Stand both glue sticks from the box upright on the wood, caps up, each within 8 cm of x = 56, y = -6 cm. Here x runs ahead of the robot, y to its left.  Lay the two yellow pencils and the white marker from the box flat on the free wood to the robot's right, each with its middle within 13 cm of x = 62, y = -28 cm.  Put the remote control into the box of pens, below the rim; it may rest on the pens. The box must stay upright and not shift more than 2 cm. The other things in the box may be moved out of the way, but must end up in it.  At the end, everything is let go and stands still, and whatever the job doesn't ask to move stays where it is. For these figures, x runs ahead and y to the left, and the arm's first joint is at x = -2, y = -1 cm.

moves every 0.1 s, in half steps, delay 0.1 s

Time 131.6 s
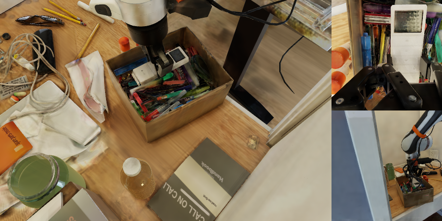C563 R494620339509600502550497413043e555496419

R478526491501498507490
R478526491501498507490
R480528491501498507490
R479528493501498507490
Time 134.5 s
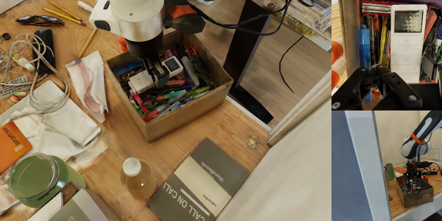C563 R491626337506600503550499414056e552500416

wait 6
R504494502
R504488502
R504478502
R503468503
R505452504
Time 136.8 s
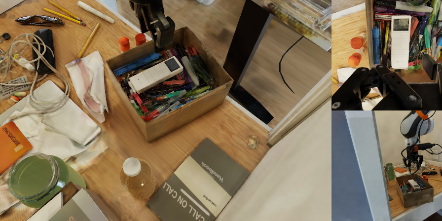C563 R493597340504600503550501413056e562488424

R507500499
R504498500
hold
hold
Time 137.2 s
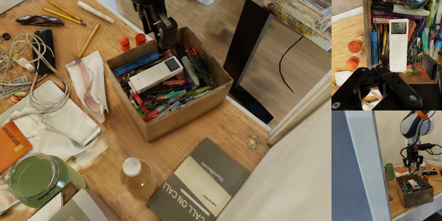C563 R494597340506600503550499413056e562488425

hold
hold
hold
hold
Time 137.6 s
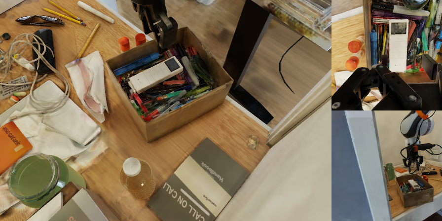C563 R494597340506600503550499413056e562488425

hold
hold
hold
hold
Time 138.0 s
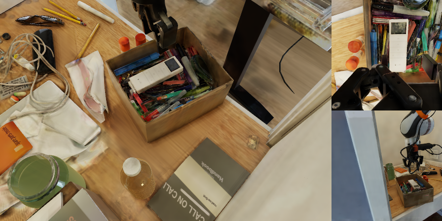C563 R494597340506600503550499413056e562488425

hold
hold
hold
hold
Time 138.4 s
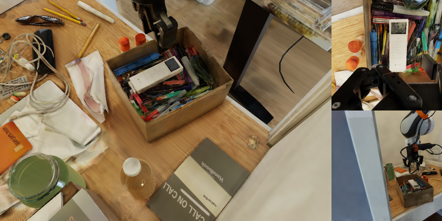C563 R494597340506600503550499413056e562488425

hold
hold
hold
hold
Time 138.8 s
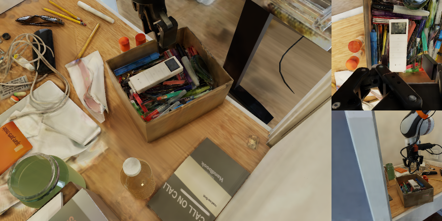C563 R494597340506600503550499413056e562488425

done
